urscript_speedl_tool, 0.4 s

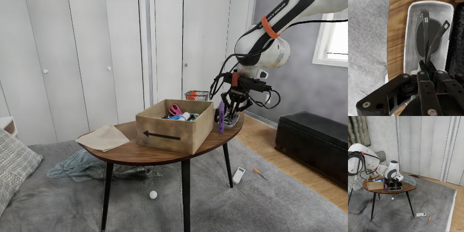R 228 273 819, -21 97 9, -89 -23 39, 7. Camera 304, -1 31 95, 100 3 0

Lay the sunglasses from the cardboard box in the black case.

speedl(in_tool([0.000, 0.000, 0.000, 0.00, 0.00, 0.00]), a=5)
rq_move(255)
